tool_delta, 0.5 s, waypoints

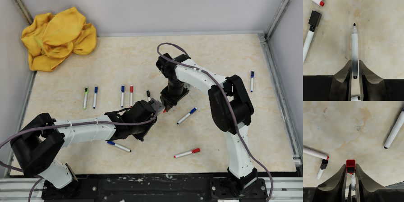R 38 917 477, -2 100 -1, 70 0 -72, 12. L -54 929 380, 39 82 42, 71 2 -70, 8. Camera 975, -3 87 48, 100 3 0

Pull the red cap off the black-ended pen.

R510483508498497495488 L500511497499505500492
